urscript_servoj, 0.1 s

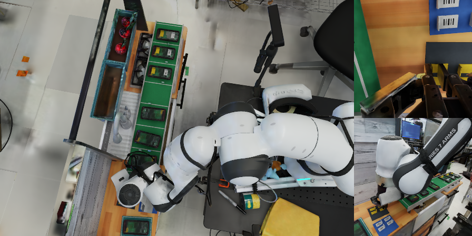R joints 6 68 15 -84 -42 155 50, 652 245 27, 15 0 -99, 1 100 0, 15. Camera 455 201 1291, 5 -24 -97, -98 -19 0
servoj([0.1068, 1.1801, 0.2553, -1.4740, -0.7387, 2.7129, 0.8662])
rq_move(211)

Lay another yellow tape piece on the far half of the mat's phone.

servoj([0.1171, 1.2039, 0.2401, -1.4493, -0.7489, 2.7297, 0.8685])
